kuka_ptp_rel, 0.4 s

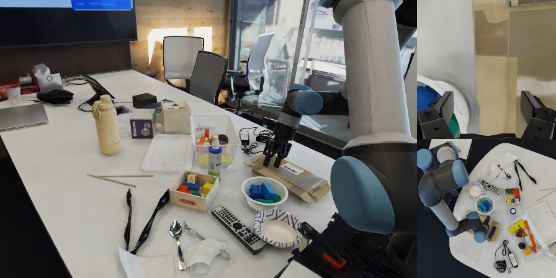R joints -225 -50 108 -132 -74 -44, 505 -218 86, 1 38 -93, -5 -92 -38, 65. Camera 34 550 618, 65 -61 -45, -67 -74 3

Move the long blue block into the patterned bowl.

PTP_REL {A1 1.19, A2 -5.87, A3 6.52, A4 -3.75, A5 -1.46, A6 -16.72}
GRIP(74.2)
